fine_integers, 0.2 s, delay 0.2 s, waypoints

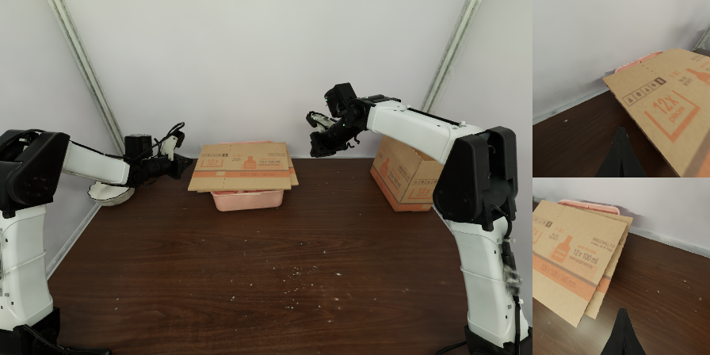R 513 -145 166, 48 36 -80, 46 -88 -12, 0. L 556 267 97, 78 -50 -38, -54 -84 1, 0. Camera -113 -14 582, 77 2 -64, 2 -100 0
51270,-14539,16605,-26905,-6029,-8336,0,55601,26696,9668,22754,-6634,15256,0

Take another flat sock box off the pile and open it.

53234,-12624,11035,-24060,-11202,-9495,0,55561,26791,9590,22696,-6650,15226,0
